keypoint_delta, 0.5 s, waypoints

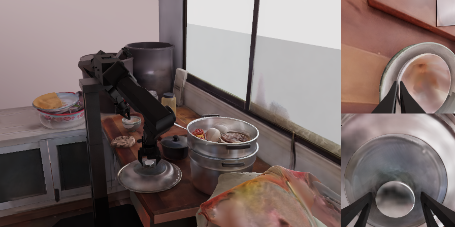R -114 847 1532, -3 97 26, 99 0 11, 72. L -307 842 2201, 46 89 1, 58 -29 -76, 5. Camera 923, 0 34 94, 100 0 0

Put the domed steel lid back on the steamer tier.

R500500501552500505446500494 L500500500510495489492504512
